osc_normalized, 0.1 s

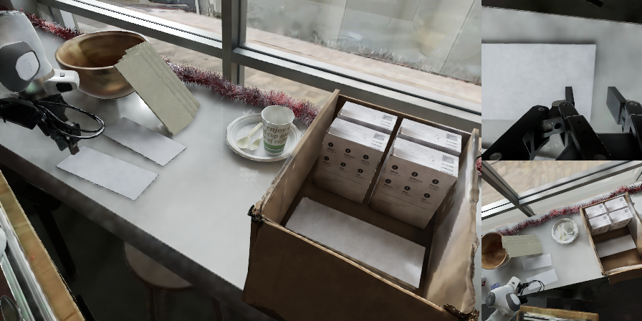R 264 244 32, 2 -5 -100, -37 93 -6, 40. Camera 134 -542 603, 52 53 -68, 73 -69 2

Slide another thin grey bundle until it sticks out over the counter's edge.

[0.018, 0.005, -0.034, 0.000, 0.000, 0.000, 0.10]
